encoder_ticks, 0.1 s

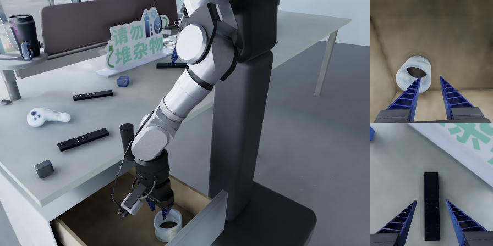R joints -26 -38 22 -93 -48 66 -108, 433 -189 296, 37 35 -86, 69 -72 1, 71. L joints 33 26 3 -71 49 39 35, -57 417 79, 0 0 -100, 100 0 0, 46. Camera -506 823 754, 55 -66 -51, -76 -65 0
1757,1617,2299,995,1500,2796,816,71,2419,2343,2077,1235,2603,2492,2450,46

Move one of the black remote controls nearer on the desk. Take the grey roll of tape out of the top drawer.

1761,1624,2303,1013,1506,2781,808,70,2400,2337,2073,1270,2610,2479,2463,46
